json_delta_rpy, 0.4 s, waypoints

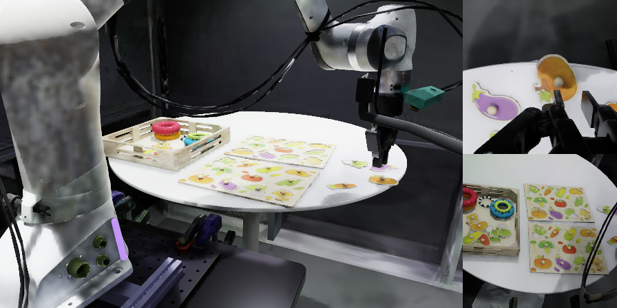R 572 -398 56, -2 -4 -100, -94 35 0, 27. Camera -346 -408 371, 86 38 -33, 40 -92 0

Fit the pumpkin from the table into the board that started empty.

{"arm": {"position": {"x": 11.2, "y": -1.4, "z": -6.3}, "rotation": {"roll": 2.3, "pitch": -0.9, "yaw": 0.2}}}
